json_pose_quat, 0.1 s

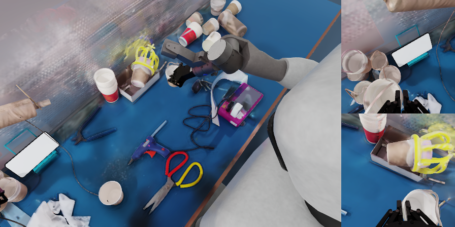R 464 -219 112, 62 21 -76, 47 -87 14, 6. L 492 387 199, 63 -17 -75, -39 -91 -12, 5. Camera 114 158 765, 33 -36 -87, -72 -69 1
{"right": {"position": [0.464, -0.219, 0.112], "rotation": [0.017, -0.903, -0.252, -0.347], "gripper": 0.006}, "left": {"position": [0.492, 0.387, 0.199], "rotation": [0.013, 0.913, -0.207, 0.350], "gripper": 0.005}}

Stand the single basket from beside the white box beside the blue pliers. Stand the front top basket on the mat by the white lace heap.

{"right": {"position": [0.452, -0.150, 0.110], "rotation": [0.031, -0.898, -0.273, -0.344], "gripper": 0.003}, "left": {"position": [0.483, 0.339, 0.163], "rotation": [0.009, 0.913, -0.218, 0.344], "gripper": 0.003}}
